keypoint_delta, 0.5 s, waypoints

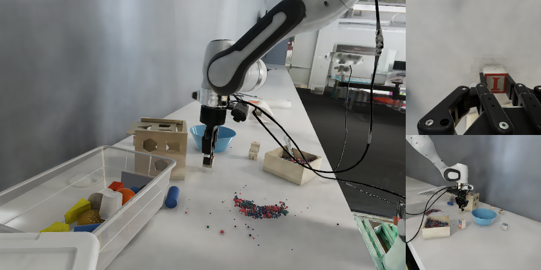R 44 325 794, -2 100 0, -21 -1 -98, 30. Camera 363, 3 30 95, 100 -9 0

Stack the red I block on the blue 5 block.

R503468500498499471510500529
